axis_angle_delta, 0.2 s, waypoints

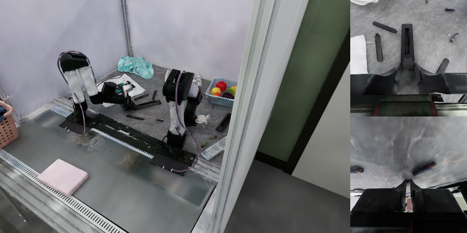R 182 -238 12, -8 17 -98, -91 -42 0, 9. L 238 98 19, 68 -63 -38, -68 -73 0, 44. Camera -712 -644 902, 70 33 -64, 43 -90 0

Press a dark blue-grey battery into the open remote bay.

right position: 1.2 0.2 1.9; rotation: -0.07 -1.00 0.01 6.5; gripper: 0.0
left position: 0.0 0.0 0.0; gripper: 0.0
